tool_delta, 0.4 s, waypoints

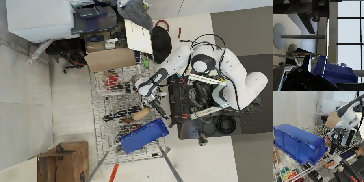R 215 1422 -66, 59 13 -80, 7 -99 -10, 88. Camera 1524, 0 100 9, 100 0 0

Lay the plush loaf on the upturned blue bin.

R504547466546497502501
